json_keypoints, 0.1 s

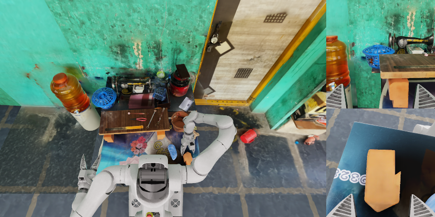R 264 -263 65, -37 -8 -93, -22 98 1, 87. L 203 467 197, 98 3 -21, 3 -100 0, 108. Camera -163 -19 1507, 51 -3 -86, -1 -100 3
{"right": {"points": [308.3, -254.0, 176.2, 275.5, -315.2, 64.7, 252.0, -210.9, 65.6]}, "left": {"points": [85.3, 462.9, 222.6, 204.7, 402.8, 197.1, 200.4, 530.8, 197.5]}}

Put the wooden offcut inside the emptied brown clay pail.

{"right": {"points": [298.8, -256.5, 146.4, 265.7, -318.6, 35.1, 242.5, -212.7, 35.7]}, "left": {"points": [85.3, 462.9, 222.5, 204.7, 401.8, 197.0, 200.4, 531.8, 197.4]}}
